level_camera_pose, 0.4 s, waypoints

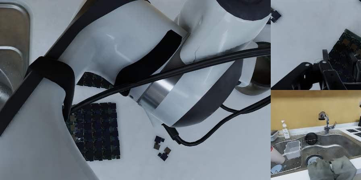R 137 657 179, -2 100 0, -45 -1 89, 29. Camera 699, 12 97 23, 99 -12 0
R534664295498600500455499589029

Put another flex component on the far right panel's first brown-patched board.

R534664271500600499413500550029
